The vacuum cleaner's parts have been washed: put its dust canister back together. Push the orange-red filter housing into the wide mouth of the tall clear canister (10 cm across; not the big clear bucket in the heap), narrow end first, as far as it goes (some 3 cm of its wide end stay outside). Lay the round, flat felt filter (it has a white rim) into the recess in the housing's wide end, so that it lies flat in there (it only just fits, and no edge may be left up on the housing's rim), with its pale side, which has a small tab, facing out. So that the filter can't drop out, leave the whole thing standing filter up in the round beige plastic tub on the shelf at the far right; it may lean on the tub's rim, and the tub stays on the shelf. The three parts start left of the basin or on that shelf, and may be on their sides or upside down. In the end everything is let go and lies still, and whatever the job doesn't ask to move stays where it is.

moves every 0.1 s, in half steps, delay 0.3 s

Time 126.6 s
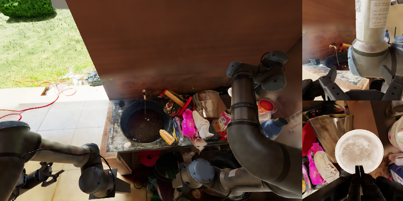C551 R654661381499599511594505465002 L369690285582500557557500418087

R642562441504556504498
R586540458504534502498
R539518483501514501498
R509504497
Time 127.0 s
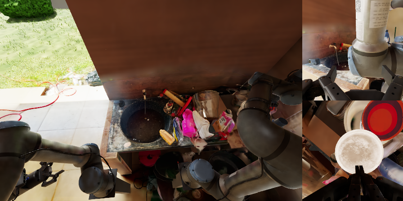C551 R690676370502599515566510425002 L369690285582500557557500418087

hold
hold
hold
R515502513
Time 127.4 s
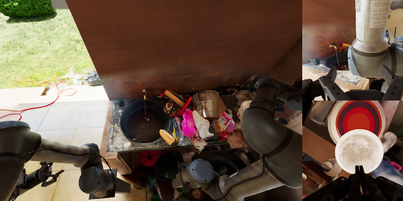C551 R694678368503599515561510422002 L369690285582500557557500418087

R551506540498500504498
R583512562498500507498
R579516558498500507498
R541512530
R510506507
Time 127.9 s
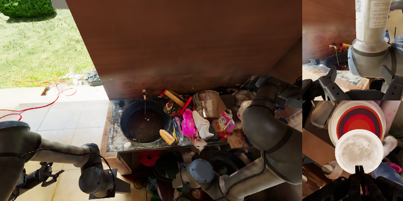C551 R702679374501599515561511422002 L369690285582500557557500418087

hold
hold
hold
R500504500
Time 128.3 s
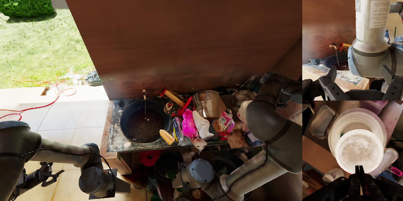C551 R707680378499599514561512422002 L369690285582500557557500418087

R500508500
R501512501
R500514500
R501510501
R500506500
R499502499
R497502497
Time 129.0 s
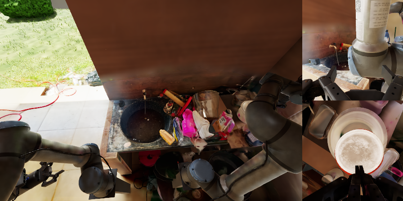C551 R707682378499599515561512422002 L369690285582500557557500418087

R493502496
R493500496
R494498497
hold
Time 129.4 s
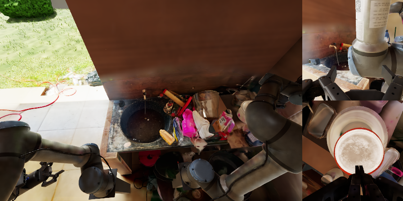C551 R707683378499599514561512422002 L369690285582500557557500418087

R501500501498500504498
R501500501496500507498
R501502501493500510498
R501504501493500510498
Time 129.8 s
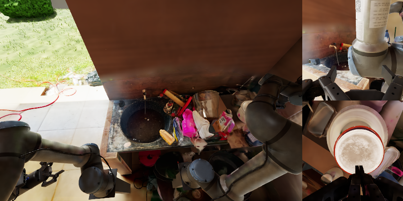C551 R706683377499599514561512422002 L369690285582500557557500418087

R501504501494500505498
hold
hold
hold
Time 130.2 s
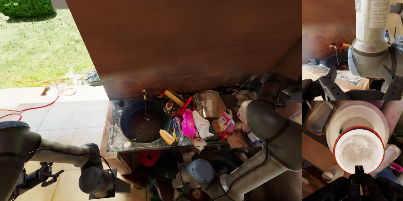C551 R706683378493599510560512421002 L369690285582500557557500418087

R500500500500500500518
R500500500500500500518
R500502500500500500518
R500500500500500500506
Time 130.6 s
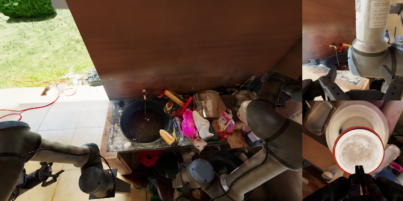C551 R706683378494599510560512421002 L369690285582500557557500418087

R497490497
R496478493
R493466490
R495464491
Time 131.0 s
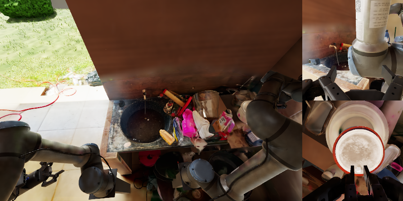C551 R706683377493599510560512421020 L369690285582500557557500418087

R496464490501500499540
R496464490501500499540
R495464488501500499540
R493464490500500500540
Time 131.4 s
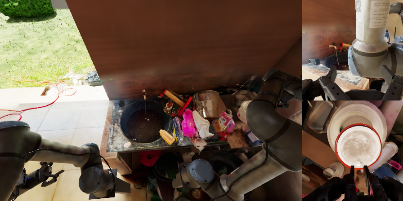C551 R705678376493599510560512421020 L369690285582500557557500418087

R496476493500500500540
R500486497500498500528
R501496499501498499516
R501496499
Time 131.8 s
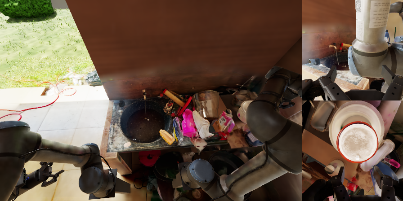C551 R704672374493599510560512421071 L369690285582500557557500418087

hold
hold
hold
hold
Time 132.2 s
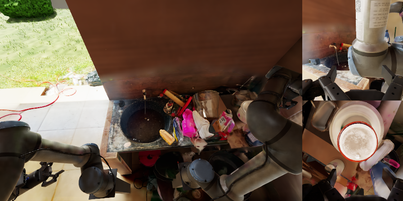C551 R704672374494599510561512421087 L369690285582500557557500418087

hold
hold
hold
hold
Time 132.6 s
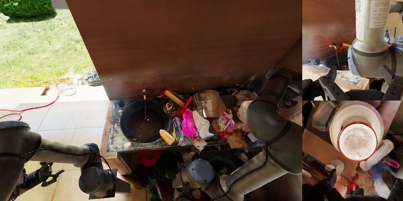C551 R704672374494599510561512421087 L369690285582500557557500418087

hold
hold
hold
hold
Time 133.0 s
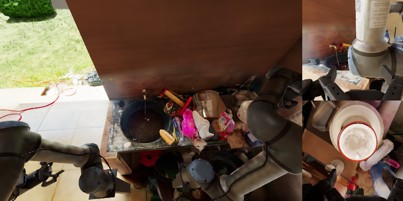C551 R704672374494599510561512421087 L369690285582500557557500418087

hold
hold
hold
hold
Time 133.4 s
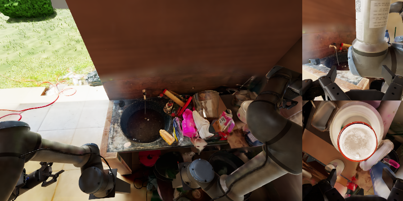C551 R704672374494599510561512421087 L369690285582500557557500418087

done
